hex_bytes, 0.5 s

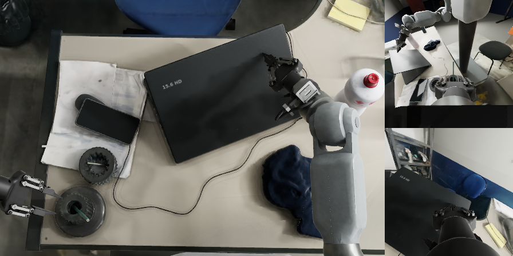R 184 1180 529, -40 52 75, 70 -35 62, 0. L -308 1125 140, 64 75 -15, -38 13 -92, 37. Camera 1311, 0 96 27, 100 0 0

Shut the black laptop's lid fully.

54F701AF77D676588EFFF7FF8027FF800800800994
